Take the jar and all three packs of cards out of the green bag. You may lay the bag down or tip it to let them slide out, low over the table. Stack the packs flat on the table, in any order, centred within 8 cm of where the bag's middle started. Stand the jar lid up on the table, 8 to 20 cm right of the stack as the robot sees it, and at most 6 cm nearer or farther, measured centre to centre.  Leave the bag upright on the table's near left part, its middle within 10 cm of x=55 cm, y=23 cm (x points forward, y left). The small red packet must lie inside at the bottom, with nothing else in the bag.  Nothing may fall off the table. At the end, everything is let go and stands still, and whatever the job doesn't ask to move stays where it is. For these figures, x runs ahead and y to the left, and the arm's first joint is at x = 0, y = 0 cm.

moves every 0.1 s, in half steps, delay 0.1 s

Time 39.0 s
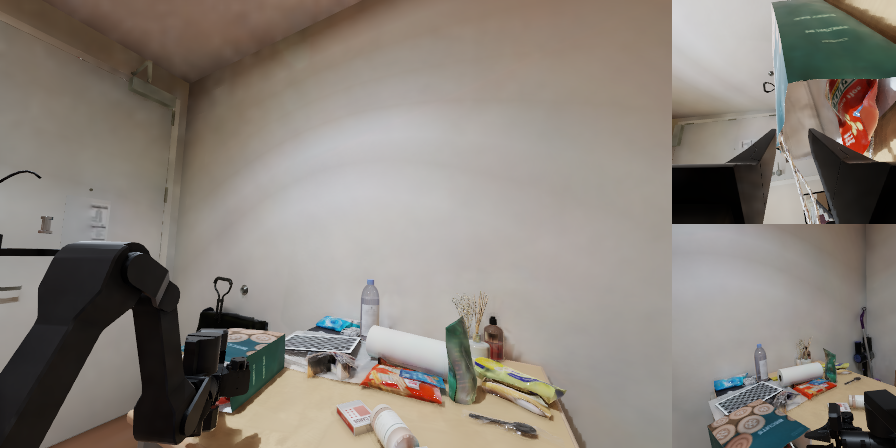C494 R429568415471504596497600495030

hold
hold
hold
R500502507
R506500513
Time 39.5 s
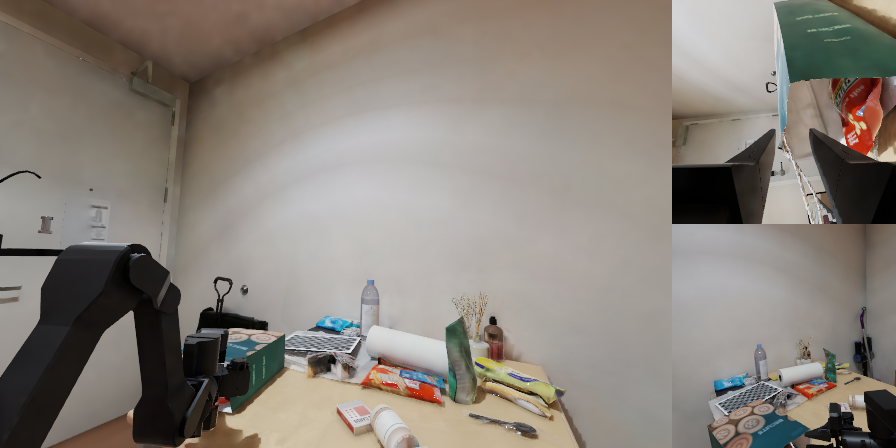C494 R429568415472504596497600495030

R508498529
R511498538
R510498540
R510498540500502500500
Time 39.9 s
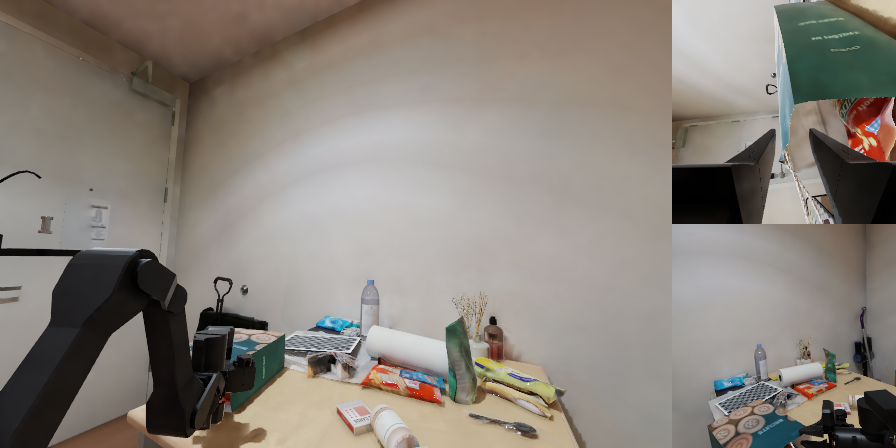C494 R431568421472504596497600495030

R508498529
R505498518
R504498509500500500470
R502498504500500500470
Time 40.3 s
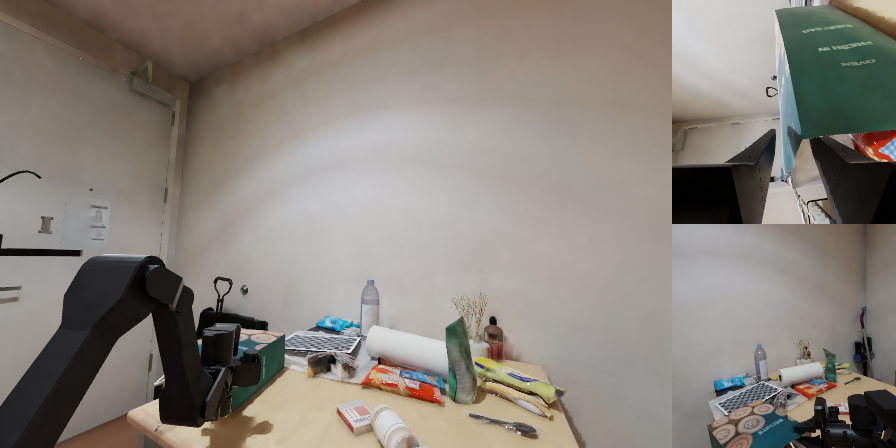C494 R433568426473504596497600495015

R500502500500500500486
R500506500
R500504500
R498504499
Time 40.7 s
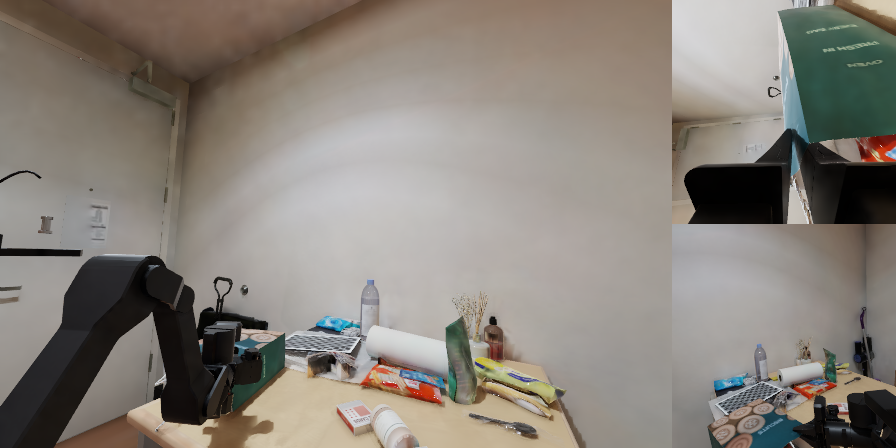C494 R433567426473503596497600496002

R498506499
R500504500
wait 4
R500488500495500504499
R500474500490500508499
R503444499481502514499
R500424500475504520499
